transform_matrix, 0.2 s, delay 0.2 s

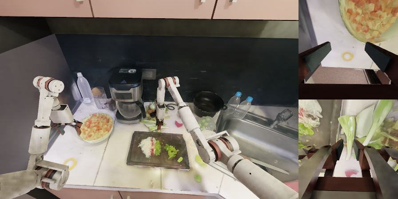R 641 -55 191, -1 0 -100, 98 21 -1, 26. L 517 412 271, 0 2 -100, 1 -100 -2, 78. Base. Camera 112 1 843, 77 0 -64, 1 -100 0
right matrix: -0.209 0.978 -0.006 0.641 0.978 0.209 0.004 -0.055 0.006 -0.005 -1.000 0.191; gripper: 0.026
left matrix: 1.000 0.015 -0.005 0.517 0.015 -1.000 0.017 0.412 -0.005 -0.017 -1.000 0.271; gripper: 0.078
base: 0.000 0.000 0.000

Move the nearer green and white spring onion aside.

right matrix: -0.212 0.977 0.006 0.645 0.977 0.211 0.008 -0.054 0.007 0.007 -1.000 0.187; gripper: 0.025
left matrix: 1.000 0.015 -0.005 0.517 0.015 -1.000 0.017 0.413 -0.005 -0.017 -1.000 0.271
